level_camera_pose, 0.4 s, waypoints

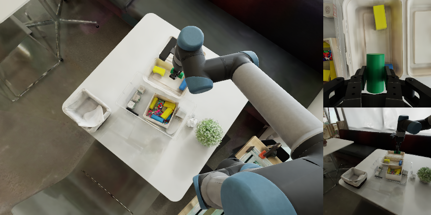R 75 773 363, -5 100 9, 55 -5 83, 27. Camera 945, 0 97 25, 100 0 0
R519693341495600509555495583027

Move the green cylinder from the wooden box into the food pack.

R521712348492600504550500587000
